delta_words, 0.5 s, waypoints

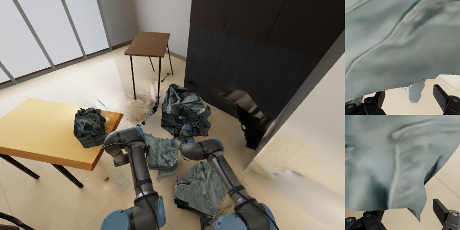R 94 1376 881, -26 97 -2, -6 1 100, 88. L -223 1380 767, 26 95 17, -6 19 -98, 88. Camera 1515, 2 72 70, 100 -3 0

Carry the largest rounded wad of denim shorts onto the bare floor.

R left 6 tipaway 0 L right 7 down 3 near 3 tipaway 0
